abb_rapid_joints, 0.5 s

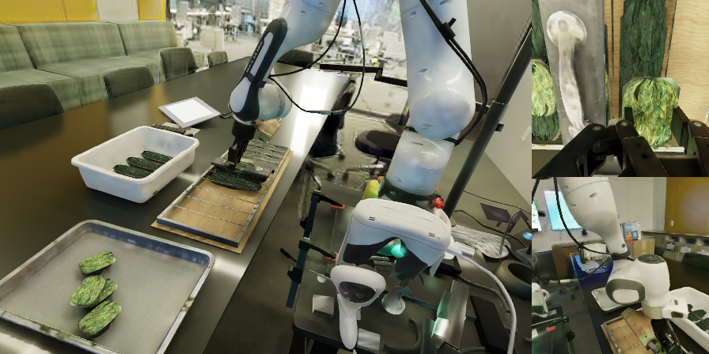R joints -9 27 0 -137 19 172 -35, 519 -104 98, 16 1 -99, -11 99 0, 38. Camera 123 716 586, 28 -82 -50, -92 -38 12
MoveAbsJ [-9.2,26.6,-0.3,-136.7,19.1,172.1,-34.5], vmax, fine, tool0;
g_MoveTo 37.8;

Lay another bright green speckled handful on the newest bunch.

MoveAbsJ [-8.9,30.4,-0.5,-135.4,18.6,174.1,-34.6], vmax, fine, tool0;
g_MoveTo 0.4;
